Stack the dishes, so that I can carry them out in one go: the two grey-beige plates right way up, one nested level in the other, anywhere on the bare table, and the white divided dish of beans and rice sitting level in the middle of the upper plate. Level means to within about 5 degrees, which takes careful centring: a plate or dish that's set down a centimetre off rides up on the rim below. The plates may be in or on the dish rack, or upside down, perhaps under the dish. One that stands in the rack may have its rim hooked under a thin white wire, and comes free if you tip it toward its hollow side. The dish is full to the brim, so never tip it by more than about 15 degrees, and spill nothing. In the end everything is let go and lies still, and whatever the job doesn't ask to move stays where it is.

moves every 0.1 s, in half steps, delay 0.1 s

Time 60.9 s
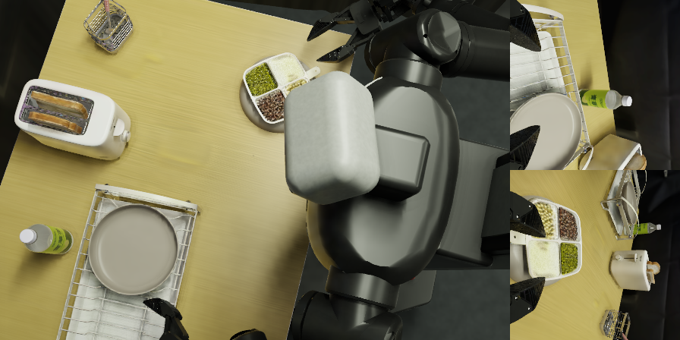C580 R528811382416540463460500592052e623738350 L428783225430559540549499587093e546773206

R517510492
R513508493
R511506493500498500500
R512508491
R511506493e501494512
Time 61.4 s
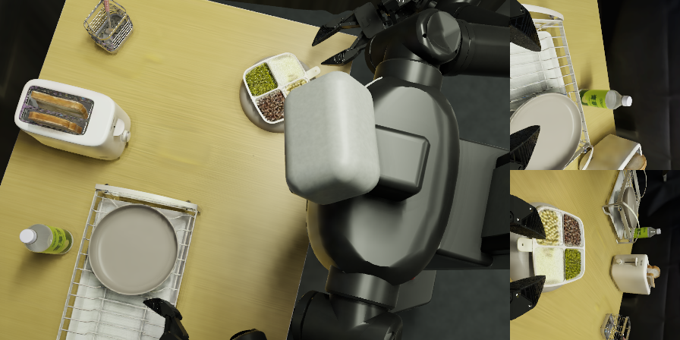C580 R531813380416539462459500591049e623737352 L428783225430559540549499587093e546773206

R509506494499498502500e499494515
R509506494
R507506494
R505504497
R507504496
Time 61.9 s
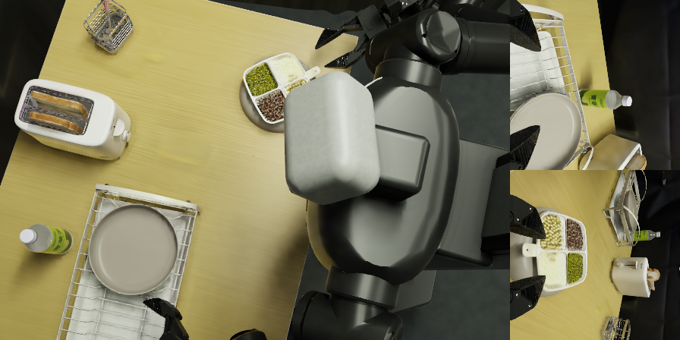C580 R533814379416538461458500591049e623736353 L428783225430559540549499587093e546773206

R507504494500498500500
R507504494e500496510
R507506494e498496511
R509506496500498502500
R509504496
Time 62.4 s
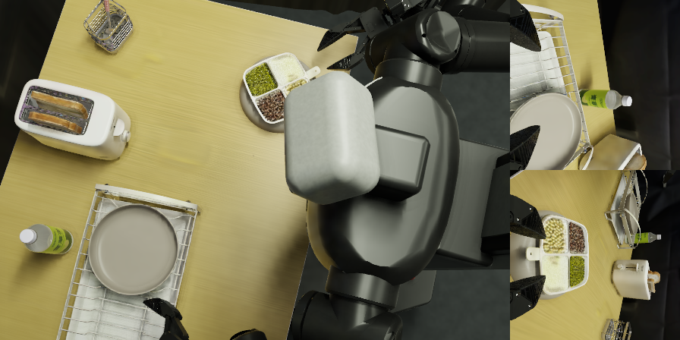C580 R535815378417538460456500590049e623736354 L428783225430559540549499587093e546773206

R503504497
hold
hold
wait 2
R495510497
R491520496
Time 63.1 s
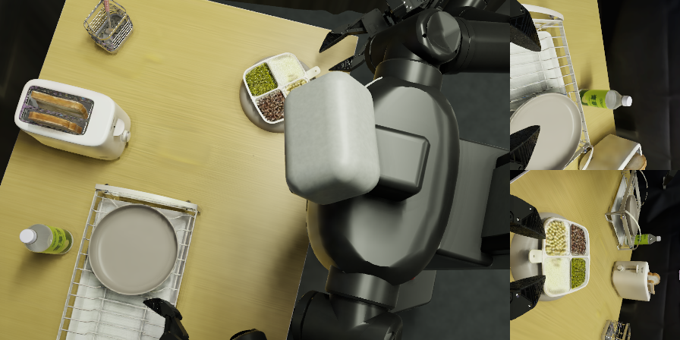C580 R536816377417537459456500590049e622737354 L428783225430559540549499587093e546773206

R486526495
R487522497
R487520497498502500500
R486522495
R486526495
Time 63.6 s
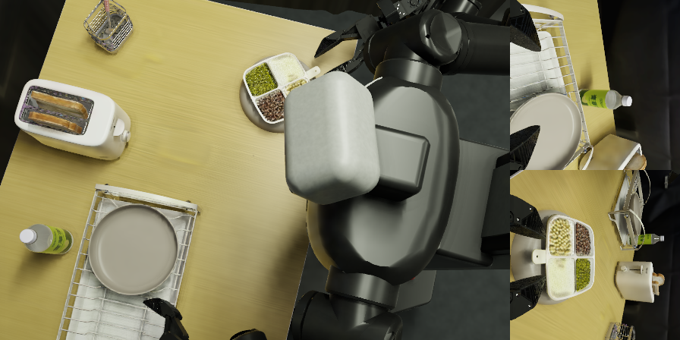C580 R533821376417537459456500590049e620742354 L428783225430559540549499587093e546773206

R487522497
R487520497500502500495
R486520495500502500495e492508508
R486518495e492506510
R491512496500500500491
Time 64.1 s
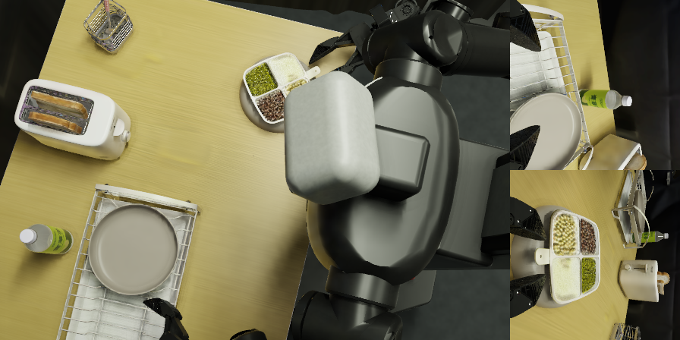C580 R530827375416537460457500590045e617746354 L428783225430559540549499587093e546773206

R491506498500500500492
R489502496500500500488
R485502495500500500491
R486500495500500502494
R493500497500500500468
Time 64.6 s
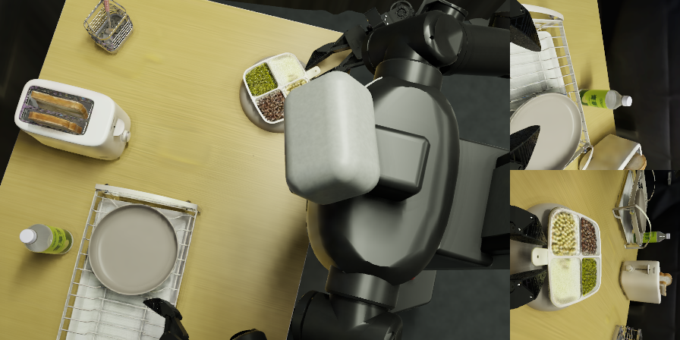C580 R528828373416537460457500590031e616747355 L428783225430559540549499587093e546773206

R498500500500500500469
R499500502502500500479
R499500502502500500478
R499500502500502500478
R500494502
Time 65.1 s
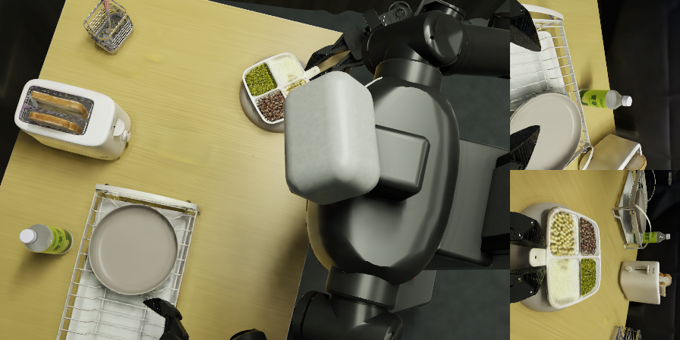C580 R527828373416537460457500590022e616746355 L428783225430559540549499587093e546773206

R500488502
R500478500e512478509
R497470503e514474509
R500468498
R498466500
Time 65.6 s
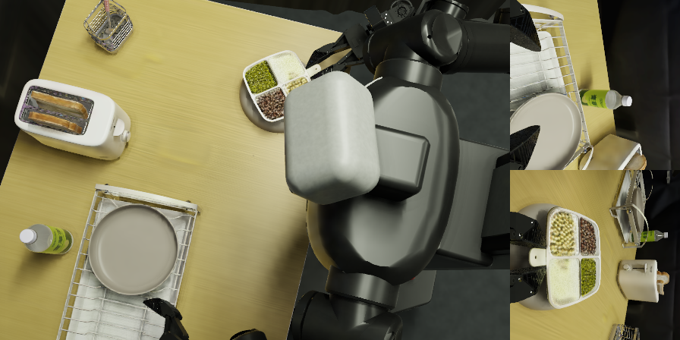C580 R527825373416538460458501591022e618743356 L428783225430559540549499587093e546773206

R499476502
R499488502
R496494501
R496494501
R497494503
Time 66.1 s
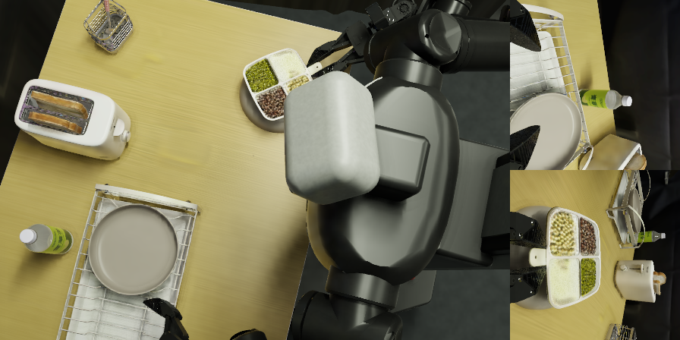C580 R527821373416538460457501591022e620740355 L428783225430559540549499587093e546773206

R499496502
hold
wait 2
R489500505
R478500509500498500490
R470500511
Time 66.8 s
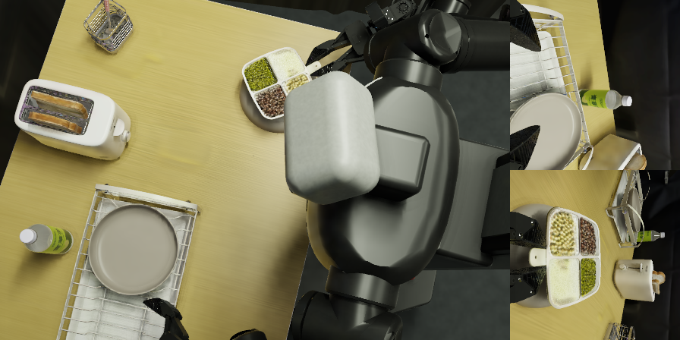C580 R526821374416538460457501590022e620740356 L428783225430559540549499587093e546773206

R467500510
R469500507500498500490
R475498506
R475500508
R473502508500498500490
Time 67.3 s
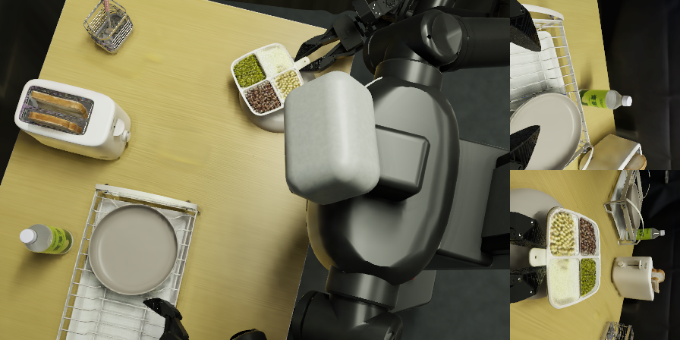C580 R519821376417538459456500590022e617742360 L428783225430559540549499587093e546773206

R469500509
R470500511
R469500509499498502490
R475500508e484518504
R475502508
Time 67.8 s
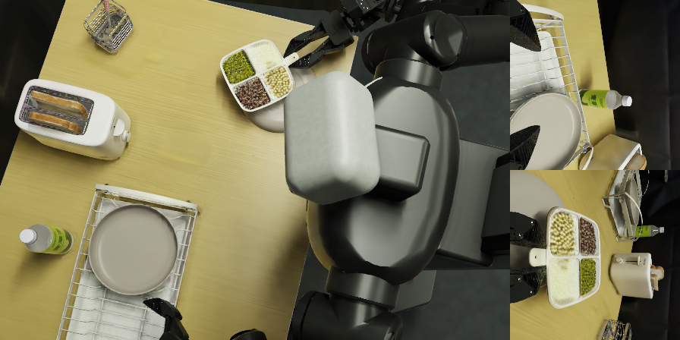C580 R512821379417537458455500589022e614745363 L428783225430559540549499587093e546773206

R474502510
R472500511500498500490
R471500509
R471500509
R475500508500498500490
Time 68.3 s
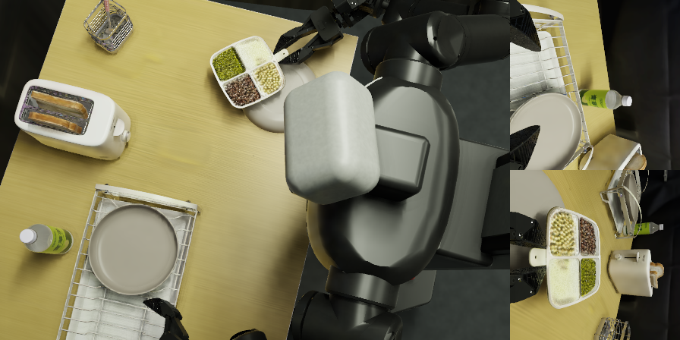C580 R506821381418537457454500589022e611748366 L428783225430559540549499587093e546773206

R476500510
R474502510
R471502509500498500490
R469502509
R470502511
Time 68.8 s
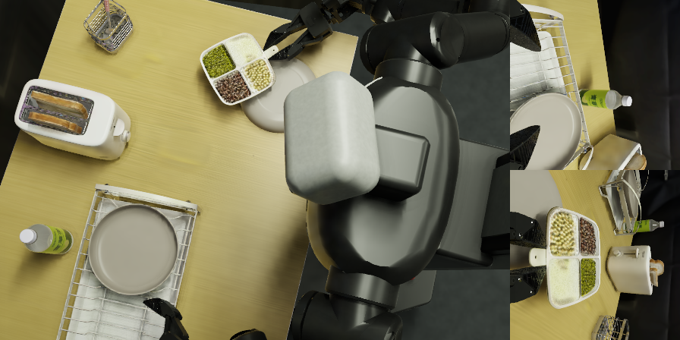C580 R499821384418537456453500588022e607750369 L428783225430559540549499587093e546773206

R475502508498498500490
R475502508e478518503
R473504508e476520504
R472504511500498502490
R472506511
